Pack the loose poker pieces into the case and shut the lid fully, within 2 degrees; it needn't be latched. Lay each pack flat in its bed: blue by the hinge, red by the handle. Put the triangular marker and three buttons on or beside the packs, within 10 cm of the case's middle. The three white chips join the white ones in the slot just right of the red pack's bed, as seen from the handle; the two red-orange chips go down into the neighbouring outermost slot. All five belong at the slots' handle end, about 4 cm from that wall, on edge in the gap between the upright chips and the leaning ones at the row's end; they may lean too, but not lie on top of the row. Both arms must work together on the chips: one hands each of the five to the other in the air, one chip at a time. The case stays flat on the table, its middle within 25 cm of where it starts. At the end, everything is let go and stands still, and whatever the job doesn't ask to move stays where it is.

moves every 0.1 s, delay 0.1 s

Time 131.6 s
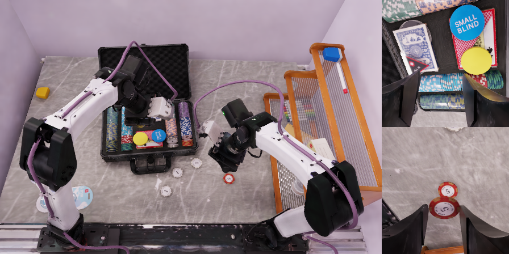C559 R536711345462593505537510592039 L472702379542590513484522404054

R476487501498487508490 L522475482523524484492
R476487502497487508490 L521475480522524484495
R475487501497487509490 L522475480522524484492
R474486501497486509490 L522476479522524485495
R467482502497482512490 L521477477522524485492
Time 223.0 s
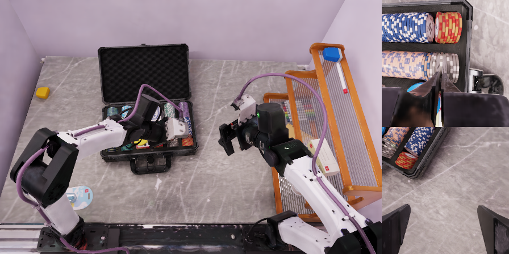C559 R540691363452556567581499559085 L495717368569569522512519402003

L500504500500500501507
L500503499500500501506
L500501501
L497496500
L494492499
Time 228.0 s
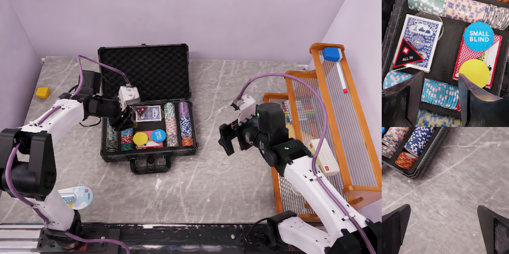C559 R540691363452556567581499559085 L462706383578557528533500406044

L477485512496499487511
L478483510496500486511
L471482516496499484509
L475484512497499487500
L476485510496499486511
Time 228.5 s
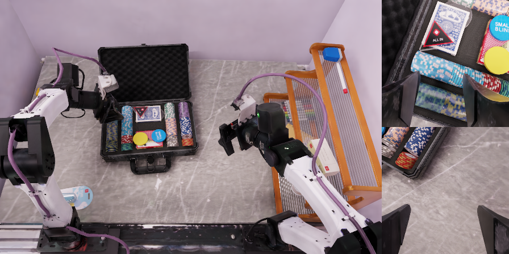C559 R540691363452556567581499559085 L449705392581549531540491409055

L478483509496499485511
L471481516495498483508
L463483518494495482511
L462483517493495482510
L467482514493496481508
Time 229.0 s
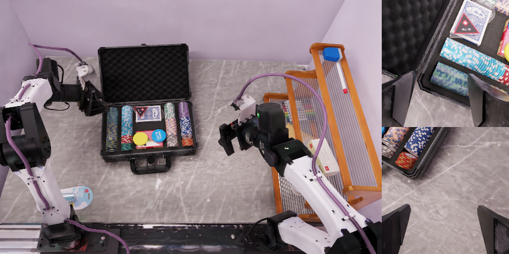C559 R540691363452556567581499559085 L436705400584541534545481413071

L471481518494496480511
L472482521493495479510
L479483518493495480507
L483484523492493478500
L487484527490492476500
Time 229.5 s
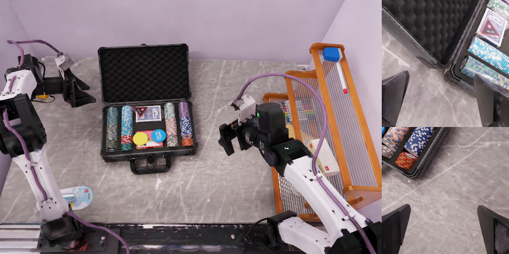C559 R540691363452556567581498559085 L422705410587531539548468418085

L491482525493493479500
L491483534494492479500
L492484539494491478500
L494485535495493480500
L495490538494493480500
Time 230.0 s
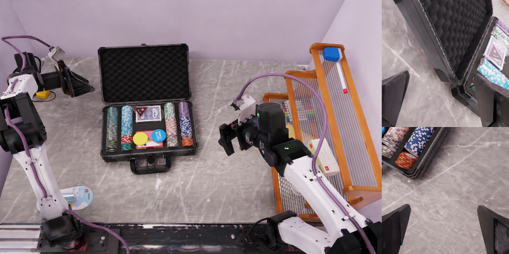C559 R540691363452556567581498559085 L420706420586520546550452428085

L496491542493493479500
L498490533495495482500
L504488530495496485500
L510482530497497487500
L519475529500498492500
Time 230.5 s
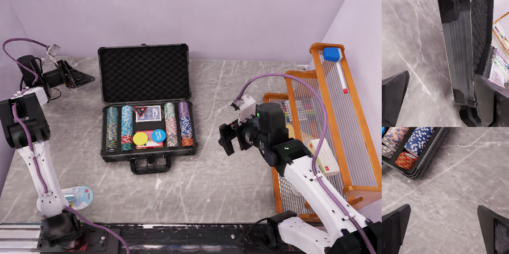C559 R540691363452556567581498559085 L417710433583506555544433440085

L525474526502498495500
L527477520502498498500
L523480517502498499500
L517484516502497500500
L508486513502497500500
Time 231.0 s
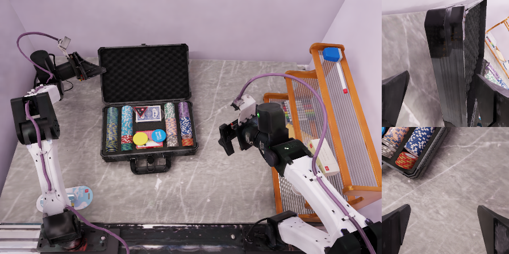C559 R540691363452556567581498559085 L428706440584502554540430440085

L505487512502497500500
L504488511502498500500
L506489511502498500500
L507490510
L509491510
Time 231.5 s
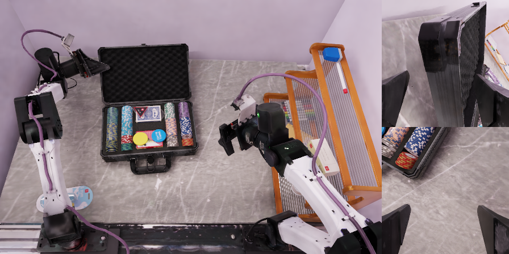C559 R540691363452556567581498559085 L431705442583501555540431440085

L509491510
L507490510
L503491508
L500491507
L499492506
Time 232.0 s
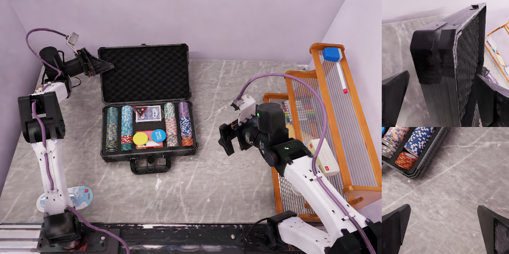C559 R540691363452556567581498559085 L434704443584501555540431440085

L498492506
L499491506
L499492505
L499496503
hold
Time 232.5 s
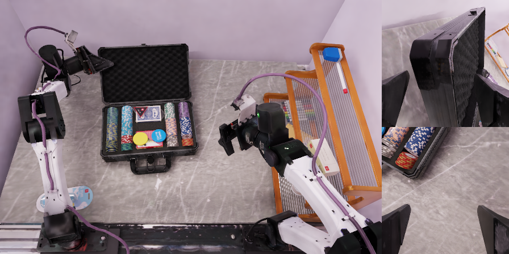C559 R540691363452556567581498559085 L434702444583501556541432439085

hold
hold
hold
hold
hold
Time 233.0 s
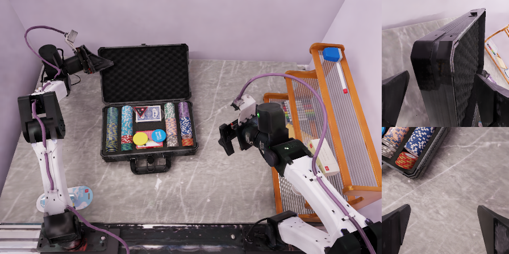C559 R540691363452556567581498559085 L434702445583501556541431440085

hold
L502494497504500503500
L503488493507500506500
L505481489511500509494
L506474484514500512494
L506459481520501514494
L505448479524501516500
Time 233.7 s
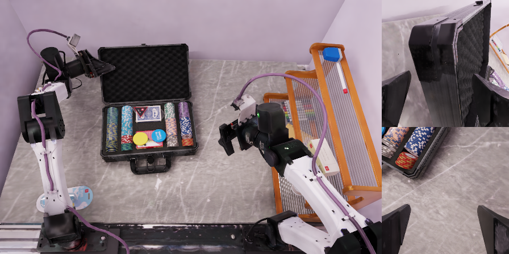C559 R540691363452556567581498559085 L435705442583504556545434439080

L504448475527501518500
L504453471527501519500
L505451464529504520495
L507449460530506520495
L508452455531507521493
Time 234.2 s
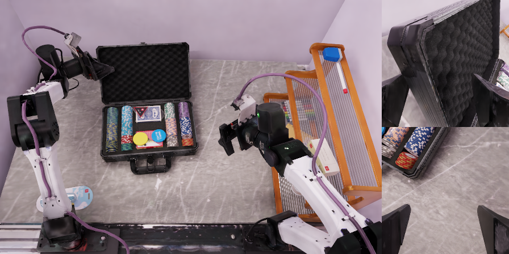C559 R540691363452556567581498559085 L435698436579508560557455431079

L508458451531508521495
L508464449530508521494
L509470447529509521500
L508478447527509522500
L509484447526510522500
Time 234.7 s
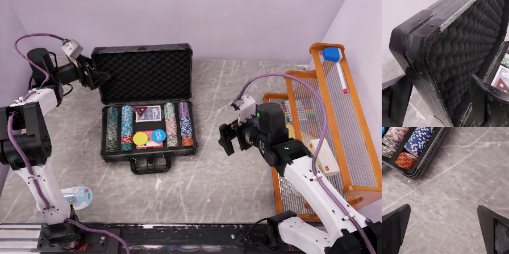C559 R540691363452556567581498559085 L435687421578510561562495422071

L509489447525510523500
L509493447525510523500
L509498447524510523500
L509503448523511522500
L509507449523511522500
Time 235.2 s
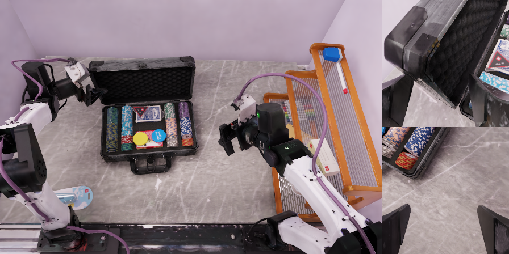C559 R540691363452556567581498559085 L436685405578516561555531422070

L510511449523512522500
L511516450522512522500
L511520452521512521500
L510524455521512521500
L509526458521511521500
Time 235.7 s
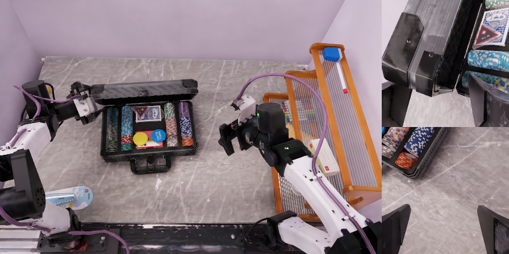C559 R540691363452556567581498559085 L437690390577523559535562430070

L508527461522511521500
L507527464523510521500
L504525470525508521500
L502524474526507521500
L498518479526506520500
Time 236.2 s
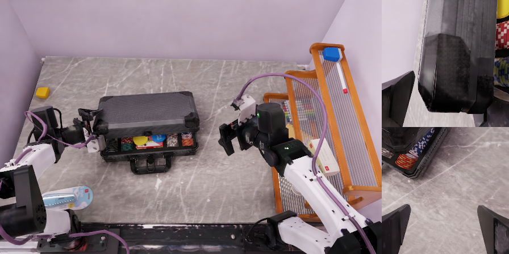C559 R540691363452556567581498559085 L440703376577531555512579440070

L495512484525505518500
L492507486521503515500
L490505486518500512500
L489503486515498510500
L488498487514497508500
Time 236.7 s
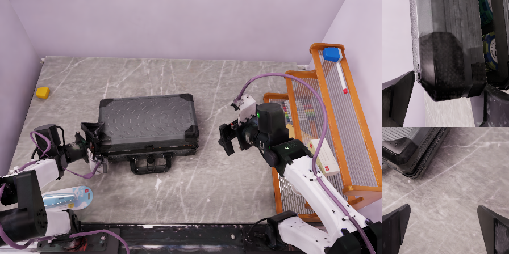C559 R540691363452556567581498559085 L439711370574533559494590457070

L485497485510494506500
L483496484508492505500
L480491482506490504500
L482489481505490502500
L483494480501490500500
